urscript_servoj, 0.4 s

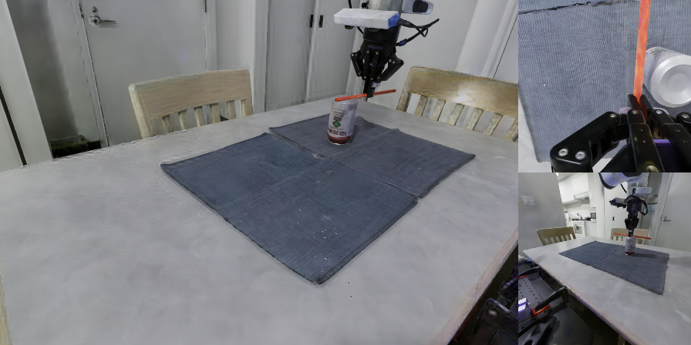R joints -8 25 -11 -108 6 133 70, 600 -196 150, 0 2 -100, 100 -8 0, 7. Camera 192 508 330, 66 -59 -48, -65 -76 4
servoj([-0.1386, 0.4387, -0.1940, -1.8925, 0.1129, 2.3200, 1.2296])
rq_move(233)

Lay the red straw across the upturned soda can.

servoj([-0.1180, 0.5257, -0.1941, -1.7259, 0.1008, 2.2409, 1.2937])
rq_move(254)
